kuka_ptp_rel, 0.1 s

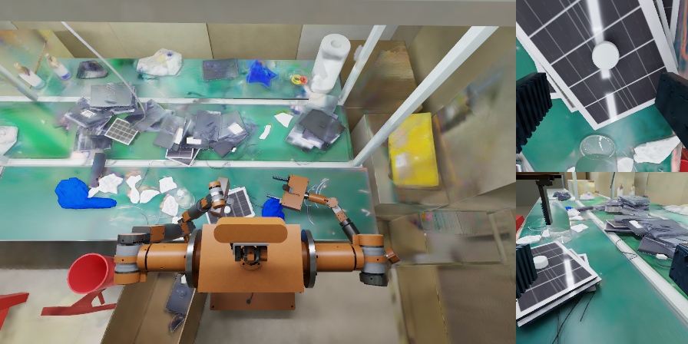R joints 101 -59 -120 -98 105 43 -77, 339 -95 184, 31 93 -18, 95 -32 1, 88. L joints -102 -101 156 -130 -11 143 26, 261 139 157, 1 -1 -100, -98 18 -1, 69. Camera -33 -8 1342, 36 -1 -93, 0 -100 1

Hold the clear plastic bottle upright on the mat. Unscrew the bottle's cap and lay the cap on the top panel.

END
